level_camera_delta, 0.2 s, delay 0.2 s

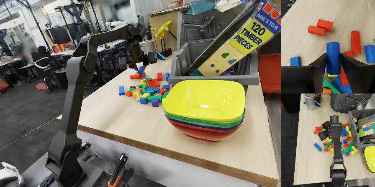R -57 259 778, 1 84 54, 100 1 -4, 25. Camera 353, -10 46 88, 98 21 0

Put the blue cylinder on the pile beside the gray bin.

R521500490500502500491
